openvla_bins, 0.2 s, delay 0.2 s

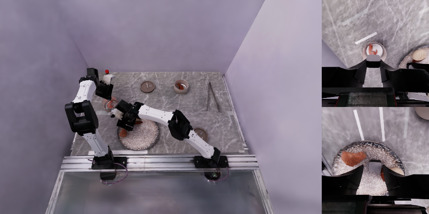R -211 120 991, -48 42 78, 15 -83 54, 64. L -361 -70 1009, 16 10 98, 91 36 -19, 39. Camera 954, 2 -52 -86

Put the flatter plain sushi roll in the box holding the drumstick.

128 127 127 128 128 127 140 128 128 128 128 128 128 95
